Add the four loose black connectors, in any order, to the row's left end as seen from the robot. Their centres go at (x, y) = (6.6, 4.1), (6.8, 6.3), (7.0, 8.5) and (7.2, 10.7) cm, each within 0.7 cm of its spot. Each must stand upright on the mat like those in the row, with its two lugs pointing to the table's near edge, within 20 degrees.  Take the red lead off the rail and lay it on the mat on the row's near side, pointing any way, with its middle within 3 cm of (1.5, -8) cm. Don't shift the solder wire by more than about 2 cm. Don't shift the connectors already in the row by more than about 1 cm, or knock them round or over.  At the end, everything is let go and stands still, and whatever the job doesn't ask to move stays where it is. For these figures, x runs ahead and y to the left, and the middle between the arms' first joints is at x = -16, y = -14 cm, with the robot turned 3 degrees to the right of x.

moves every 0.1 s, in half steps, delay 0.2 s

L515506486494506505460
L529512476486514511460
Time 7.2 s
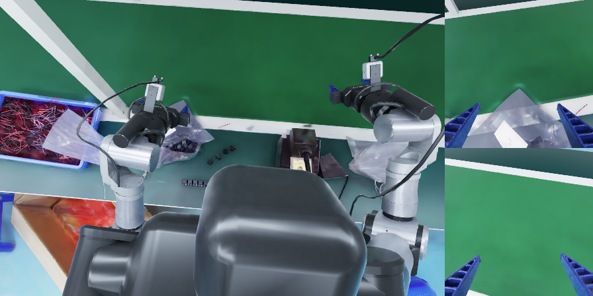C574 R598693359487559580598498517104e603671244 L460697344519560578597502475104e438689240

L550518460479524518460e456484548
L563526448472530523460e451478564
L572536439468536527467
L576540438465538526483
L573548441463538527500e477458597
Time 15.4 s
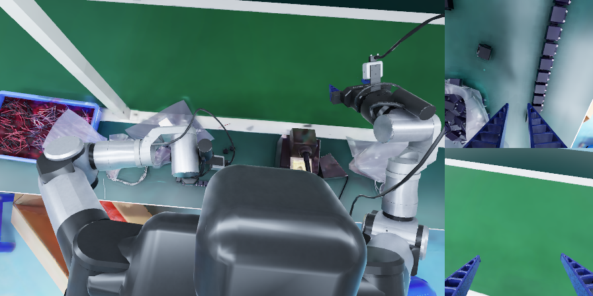C574 R598693359487559580598498517104e603671244 L476736296500600500505500400027e416655283

L601498572500462500500
L593500568500464500500
L584502562501466502500
L563510548501474502500
L547518537500480500500
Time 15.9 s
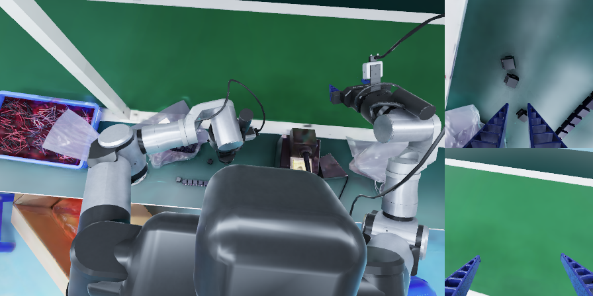C574 R598693359487559580598498517104e603671244 L501736312500600500537500407027e442659291

L520518520500488500500
L504510509
L498506504e499490506
L498504501e500490507
L496500505
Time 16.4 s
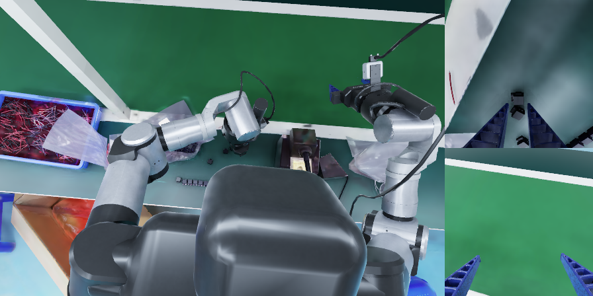C574 R598693359487559580598498517104e603671244 L510739318501600500547500412027e454659292

L497500502
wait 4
L498506501
L498512504
L498516501
L500518500
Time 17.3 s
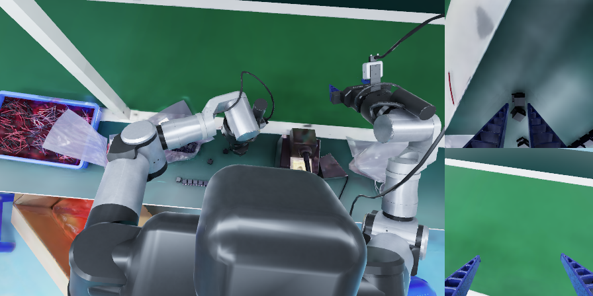C574 R598693359487559580598498517104e603671244 L509740319500600500548500412027e454658293

L500514497
L500510497
L500506497500500500483
L500504497500500500483
L500502500500500500490
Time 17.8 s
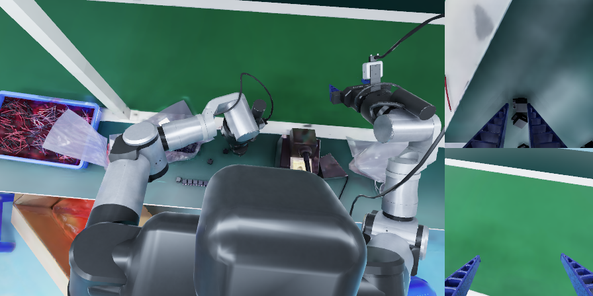C574 R598693359487559580598498517104e603671244 L509743319500600500548500412023e455658292

L500502500500500500492
L502502499500500500492
L502500499500500500492
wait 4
L499496498
L499490498
L500480500
L501472502
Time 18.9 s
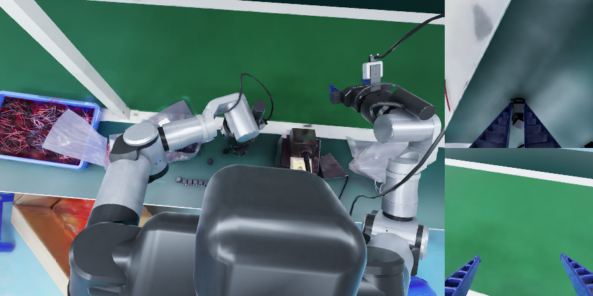C574 R598693359487559580598498517104e603671244 L509743319500600500548500412017e455658292

L489468496500482500490
L474468489500464500490
L452480476500440500490
L441488464500420500490
L429496458500408500490
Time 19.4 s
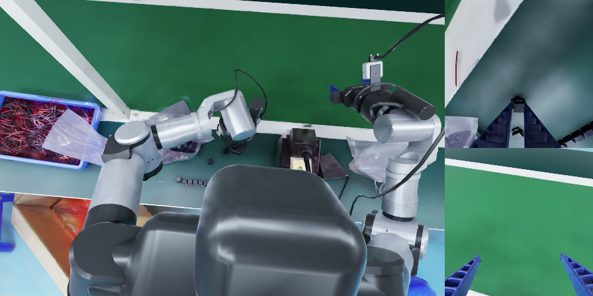C574 R598693359487559580598498517104e603671244 L505737317500600500565500424017e449658292

L425496456502402499490e408516466
L421498454502400499490e403512460
L423496453500402497490
L423498453499400498490
L421498454500398500490
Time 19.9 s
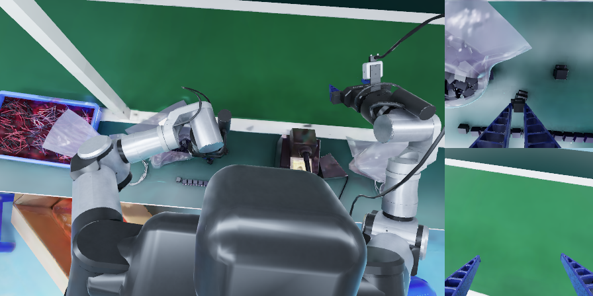C574 R598693359487559580598498517104e603671244 L486736306500600500600500504017e427663284

L422498456500400500490
L421496454500400500490e419490428
L425498456500404500490e425482429
L432500459502412499490
L450512470502434499490
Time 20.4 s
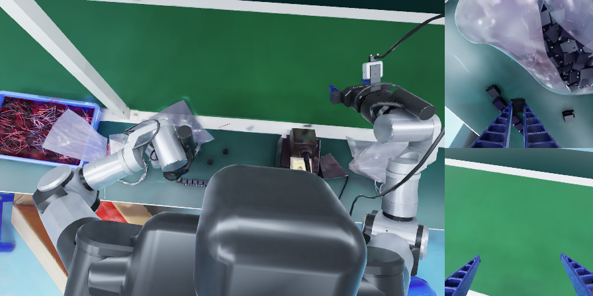C574 R598693359487559580598498517104e603671244 L466736295500600499555501584017e408665266

L463520477500454500490
L483524490500478500490
L493524498
L498520501e497496502
L499514498e496494505
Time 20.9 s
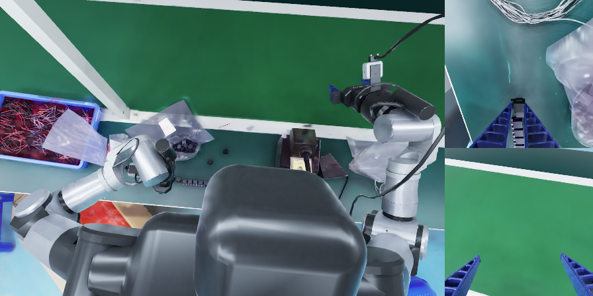C574 R598693359487559580598498517104e603671244 L456740289500600500513500599017e399664253

L498506501
hold
L500500503502500499514
L500500503502500499510
L498500501500500500506
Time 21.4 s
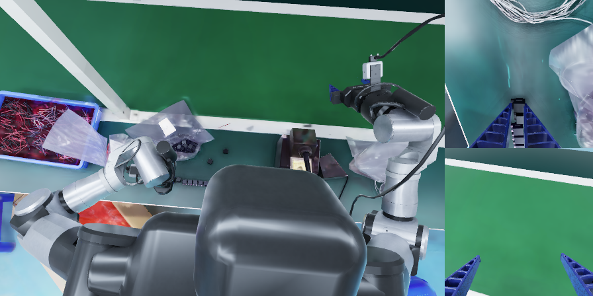C574 R598693359487559580598498517104e603671244 L456743289500600500513500599018e399664254

hold
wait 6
L500494500
L500488500
L501478502
L501472502
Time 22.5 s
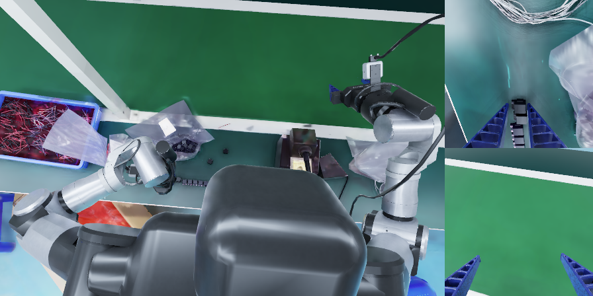C574 R598693359487559580598498517104e603671244 L456742288500600499513501599027e399664254

L520472513501502502500
L540474523501506502500
L581484539500512497500
L604494552502516499500e582520591
L619500559500518500500e597512597
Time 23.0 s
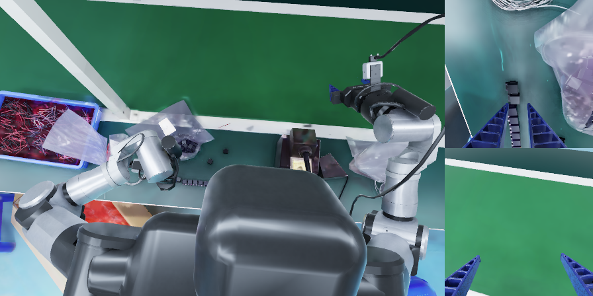C574 R598693359487559580598498517104e603671244 L461736292500600500516500599027e404665260

L615502561500518500500
L586512545500512500500
L555520531501506502500
L524520515e522490523
L509512506e503484518
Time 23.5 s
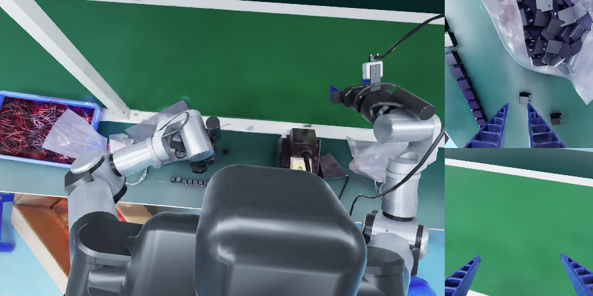C574 R598693359487559580598498517104e603671244 L487737304501600500529500596027e424668278

L497506502
hold
hold
hold
L500508500
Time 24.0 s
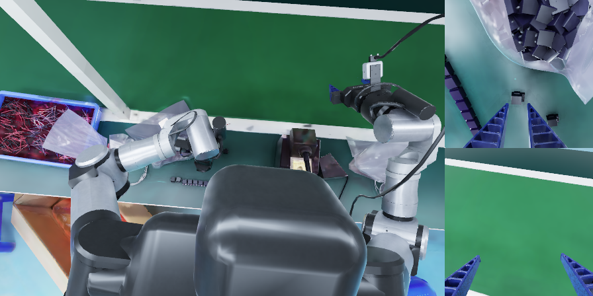C574 R598693359487559580598498517104e603671244 L489739306500600500530500595027e427667281

L498516501
L498518501
L499518498
L500512497e499494506
L500508497e498492507
L498504501500502500483
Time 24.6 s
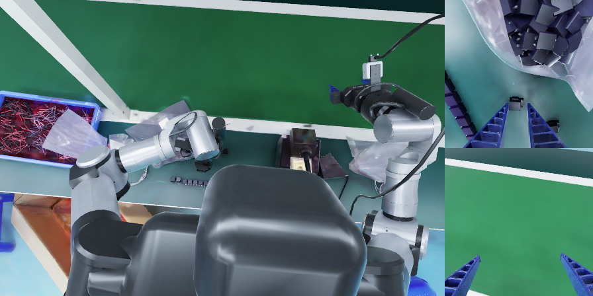C574 R598693359487559580598498517104e603671244 L489742306500600500530500596027e427667281

L498502501500500500483
L498500501500500500490
L498500501500500500492
L498500501500500500492
L500500500500500500492
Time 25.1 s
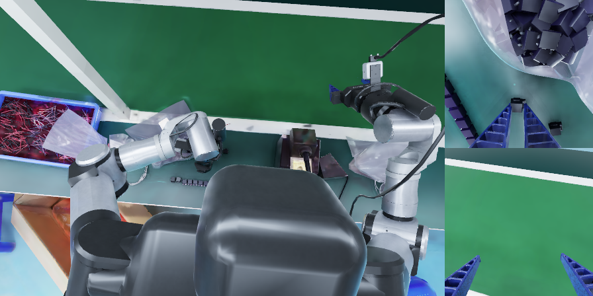C574 R598693359487559580598498517104e603671244 L489743306500600500530500595018e427666281

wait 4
L500496500
L500490500
L500480500
L501472502
L493470498500518500490
L485470494500536500490
L472480489500564500490e470464513
L462490483500584500490e463460510
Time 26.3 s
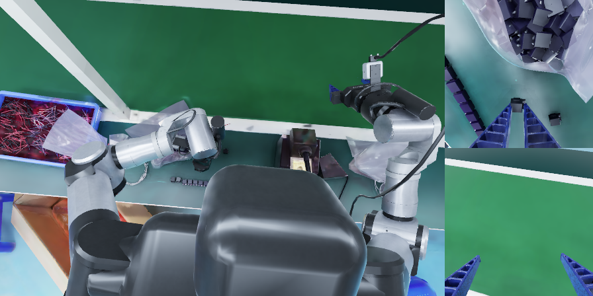C574 R598693359487559580598498517104e603671244 L488738305500600499538500592017e425663283

L454496482503596500490
L454498479502604499490
L452498476500606500490
L452498476500604500490
L454500475500604500490e468480487
